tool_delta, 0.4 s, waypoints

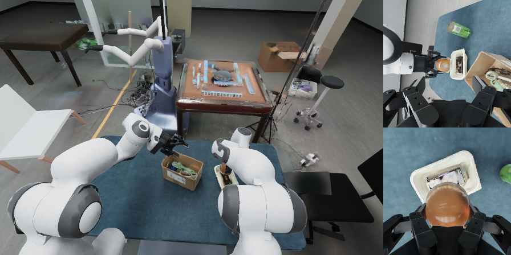R 239 956 577, -11 99 -1, -15 -3 -99, 64. L -31 779 563, 80 59 -13, -60 78 -14, 78. Camera 1125, 2 73 69, 100 -3 0

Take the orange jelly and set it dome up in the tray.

R523495553502512499460 L500500500500500500501
